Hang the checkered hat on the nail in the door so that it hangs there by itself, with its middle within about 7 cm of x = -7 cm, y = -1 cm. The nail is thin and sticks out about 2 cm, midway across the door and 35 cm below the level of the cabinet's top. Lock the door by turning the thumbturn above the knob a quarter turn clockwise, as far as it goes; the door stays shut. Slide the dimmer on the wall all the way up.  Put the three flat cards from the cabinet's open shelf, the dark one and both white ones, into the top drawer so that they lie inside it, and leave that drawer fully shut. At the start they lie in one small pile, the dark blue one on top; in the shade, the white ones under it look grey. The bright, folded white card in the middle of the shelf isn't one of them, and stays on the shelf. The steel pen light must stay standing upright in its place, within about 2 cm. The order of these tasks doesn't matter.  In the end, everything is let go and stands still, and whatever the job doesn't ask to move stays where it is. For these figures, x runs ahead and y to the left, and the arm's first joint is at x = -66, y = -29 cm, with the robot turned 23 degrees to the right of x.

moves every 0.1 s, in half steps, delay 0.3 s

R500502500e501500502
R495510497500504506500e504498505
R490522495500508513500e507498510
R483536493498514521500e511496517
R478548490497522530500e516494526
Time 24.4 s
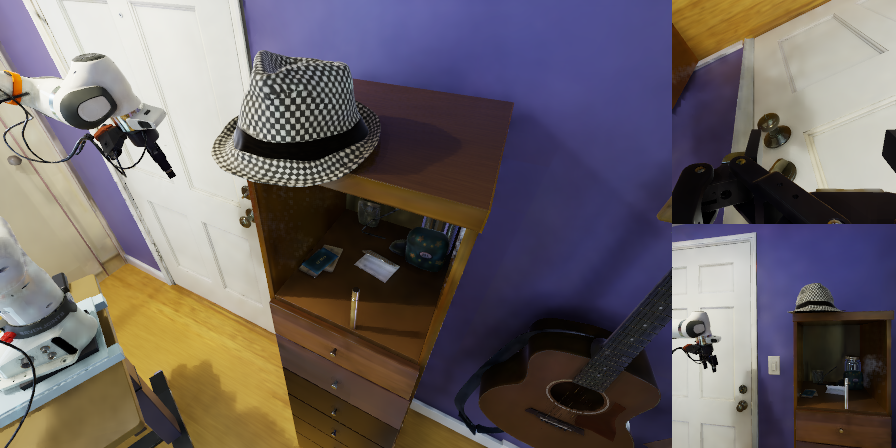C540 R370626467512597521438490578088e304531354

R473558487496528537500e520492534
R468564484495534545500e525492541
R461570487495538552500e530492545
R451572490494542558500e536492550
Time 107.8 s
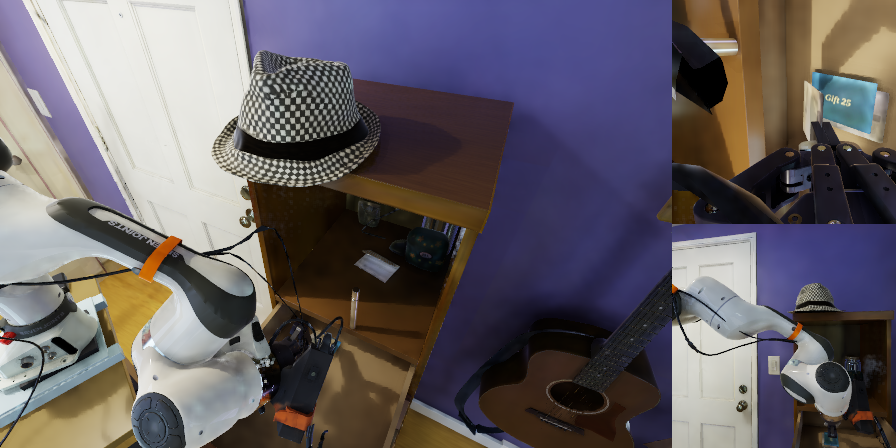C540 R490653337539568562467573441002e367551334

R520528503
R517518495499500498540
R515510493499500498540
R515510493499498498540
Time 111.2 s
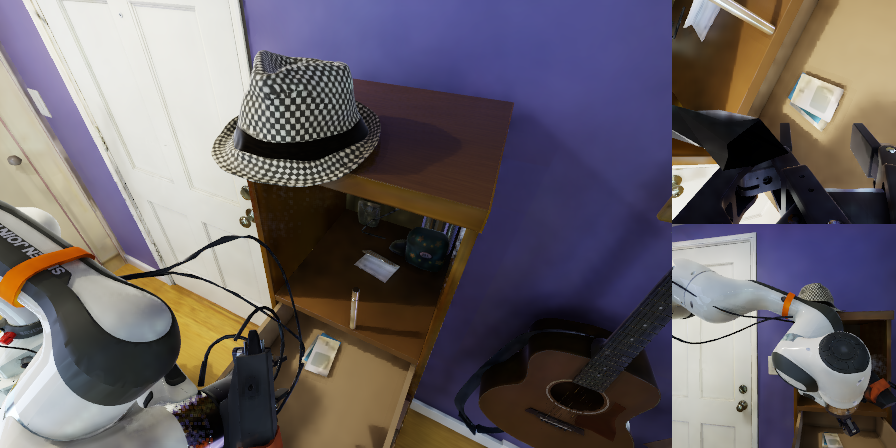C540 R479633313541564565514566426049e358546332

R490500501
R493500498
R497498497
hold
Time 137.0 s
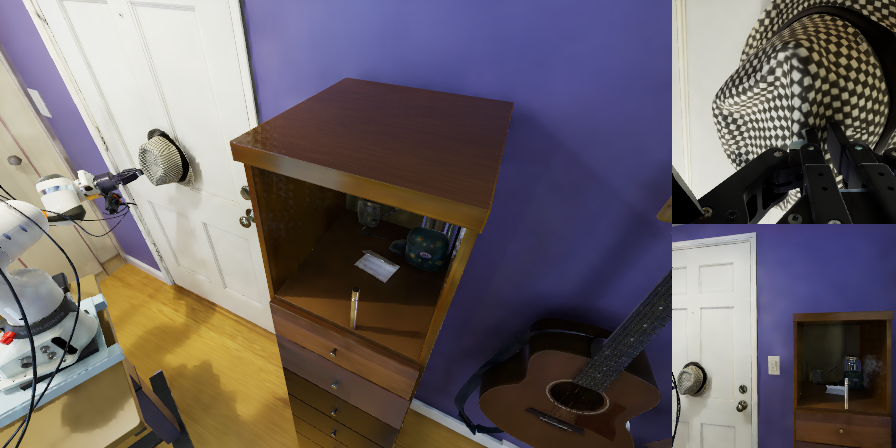C540 R312657528589486544459517590014e244611394

R503546510496500507490e514482531
R505548509497500509490
R505548509497500509490
R505546511497500509490
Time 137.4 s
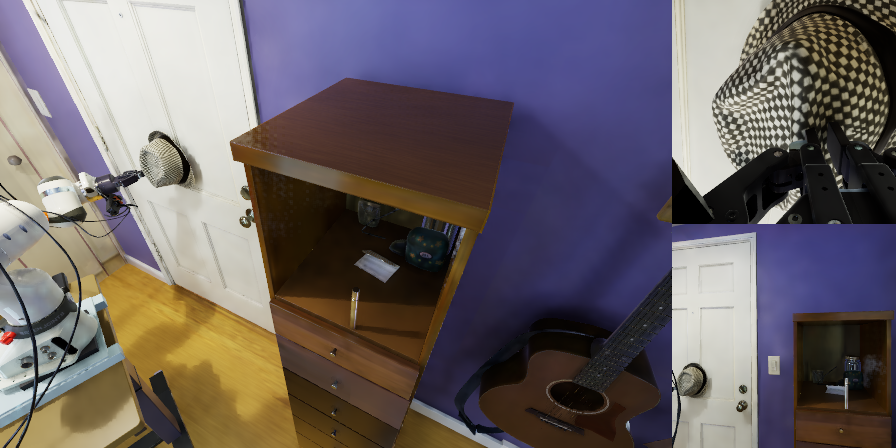C540 R312661528589485544458517589014e244611395

R505542511497500509490
R505538511497500509490e513478530
R505534511494500508490e512478528
R505532511495500510490
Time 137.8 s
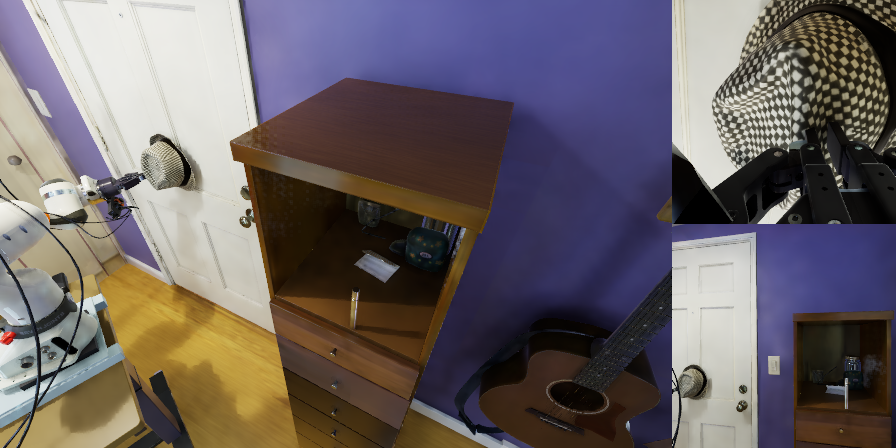C540 R312663528589486544458516590014e245611396

R507530508495500510490
R507530508495500510490
R507530508495500510490
R507530508495500510490
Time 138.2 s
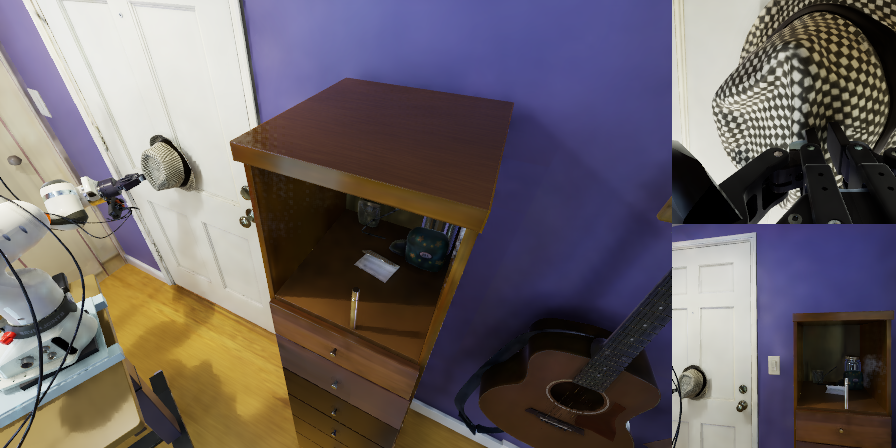C540 R312663528589485544458516589014e245611397

R507530508495500510490
R504516507495500510514
R503502503495500510500
R503502503495500510534
R503502503497500509534
R502506501497500509525
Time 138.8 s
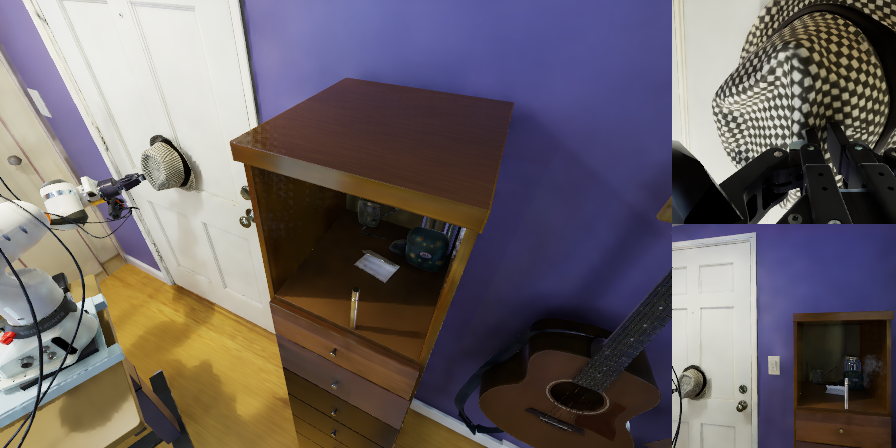C540 R312663528589485544458516589019e245610397

R502510499497500509516
R499512498496500507506
R499512498496498507500
R499514498496498507500
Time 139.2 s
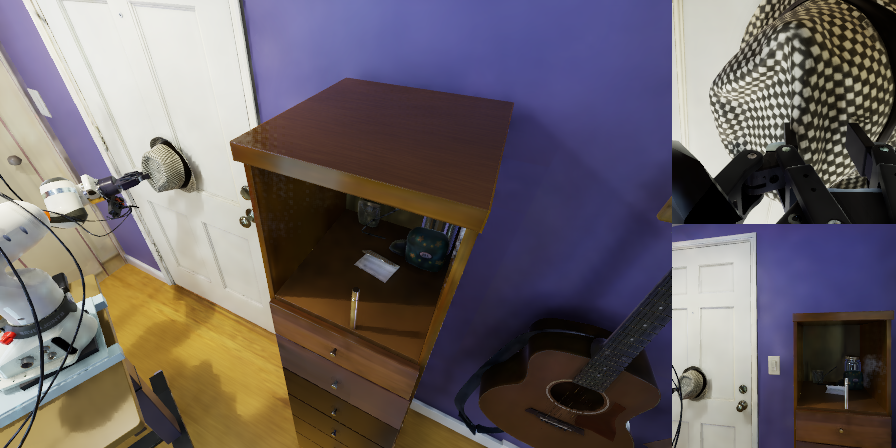C540 R312662528589486544459516590049e246609398

R501512496496500507500
R502510493
R503506495
R501502498
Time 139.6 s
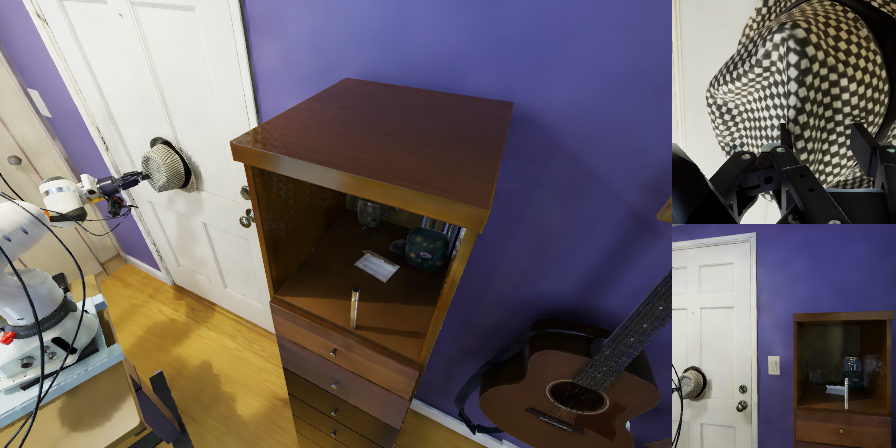C540 R312663529589489544458516589048e246607398

hold
R497500497
R493500496
R478500488
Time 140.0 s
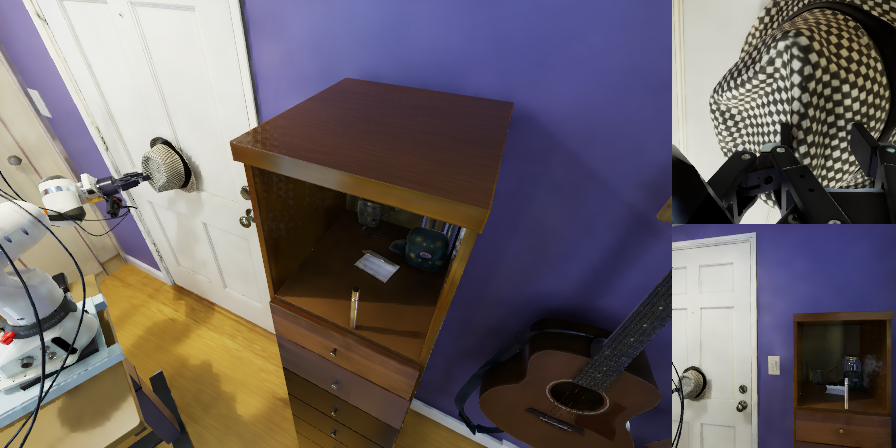C540 R312664528589491544458516589048e246606398

R465500481
R443494471501500498507
R430488460503500495507
R410478450503502495524
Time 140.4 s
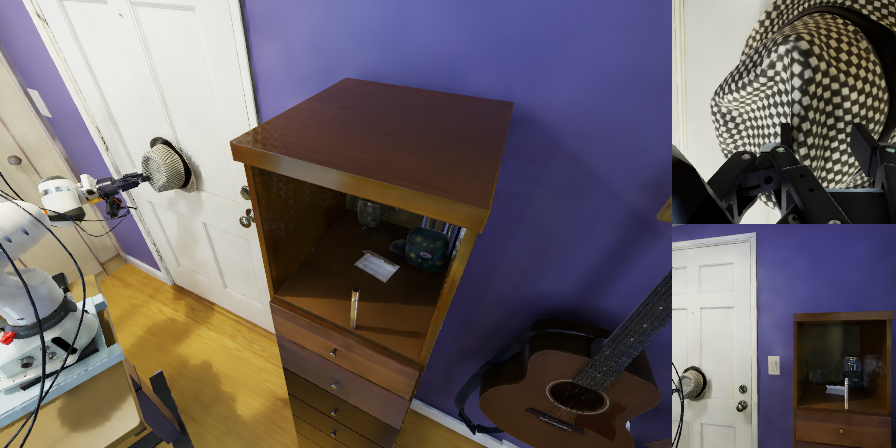C540 R310665527589492545457516589048e245605397

R397472441503504495518
R404470443501504498528
R413474447499506498519
R442482459498508499513
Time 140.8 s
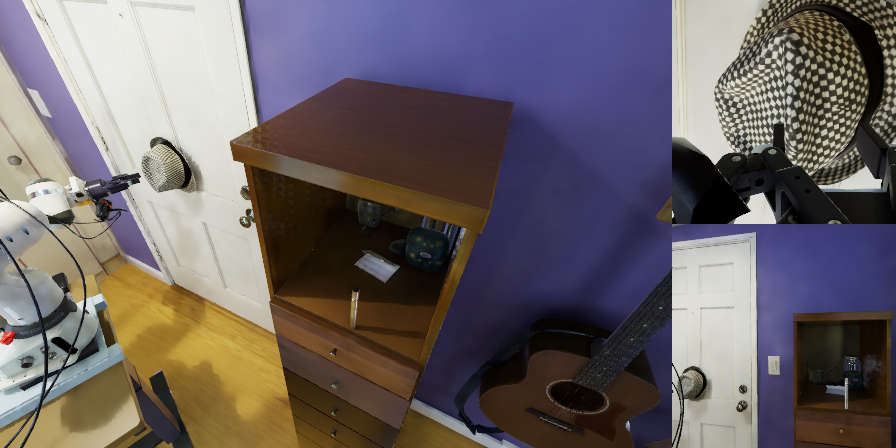C540 R298663522588490547455516588071e244603391

R464488471498510499500
R484494482498510499500
R496498487497508497500
R498500488497508497500
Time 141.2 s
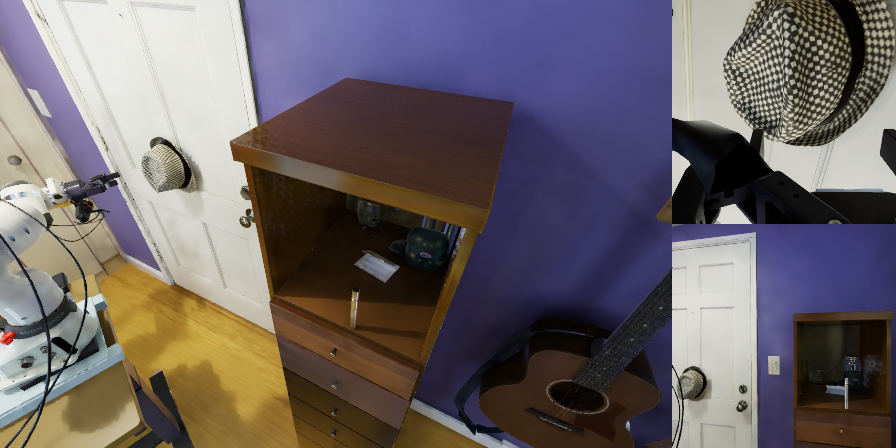C540 R288660517587490548454515588088e242600387

R499500490497508497500
R499500490497508497500
R499500490497508497500
R496500493497506497500
R494500495
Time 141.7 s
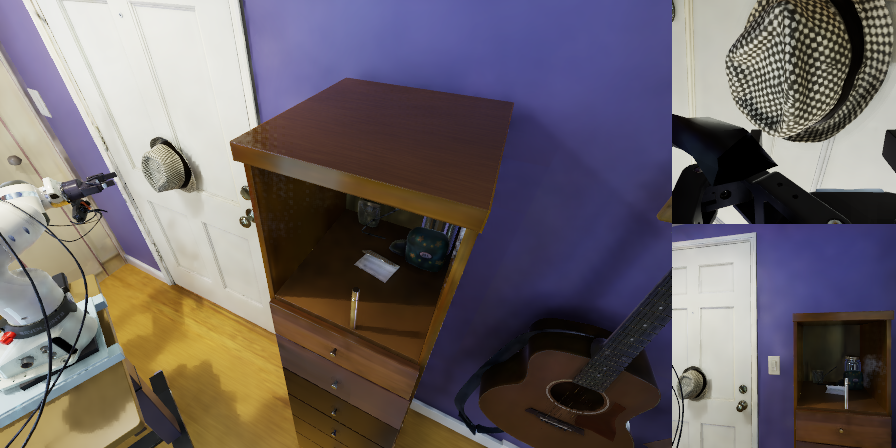C540 R288660517588490547455515588088e242600386

R496500499
hold
hold
hold
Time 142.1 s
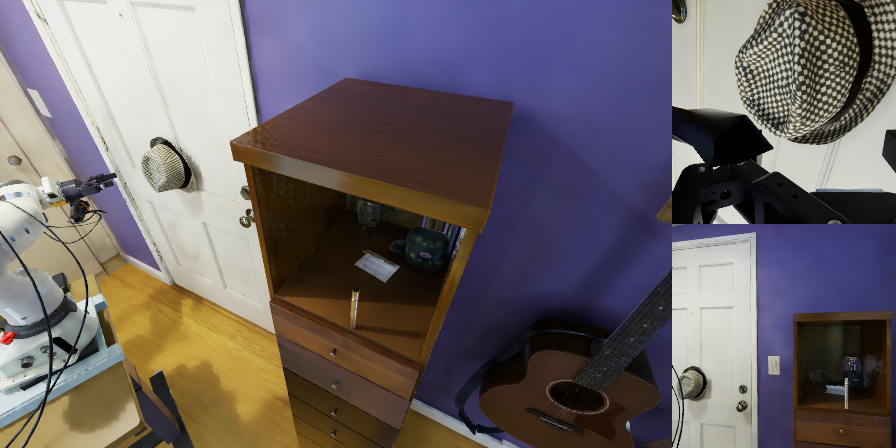C540 R288660515589491544458516589088e242600386

R499496502
R499494502
R499494502
R500494500
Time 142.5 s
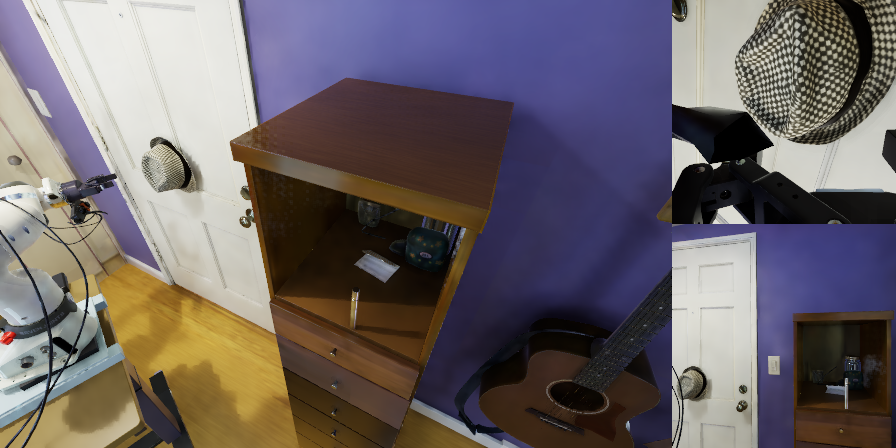C540 R288660515589490544458517589088e242602386

hold
hold
hold
hold
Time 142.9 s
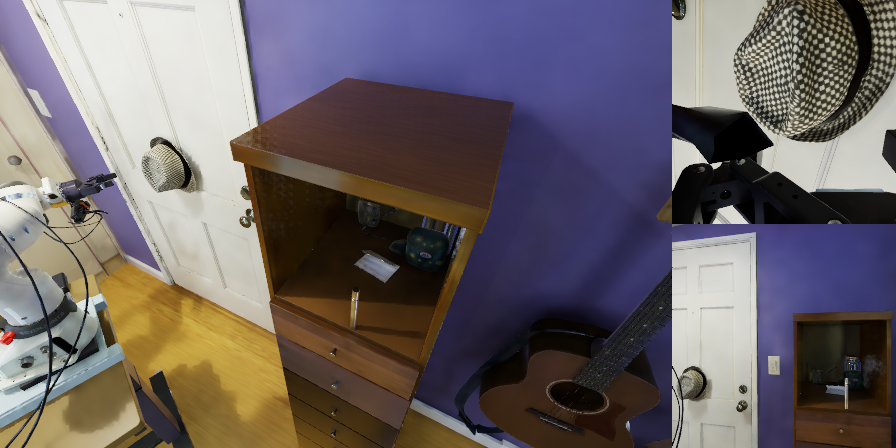C540 R287660516589490544458516589088e242602386

hold
hold
hold
hold
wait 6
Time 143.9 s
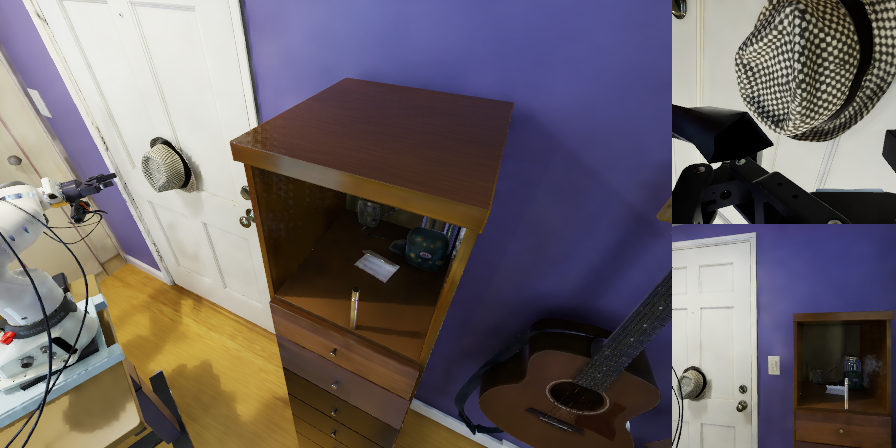C540 R288660515589489544458517589088e242602386

done
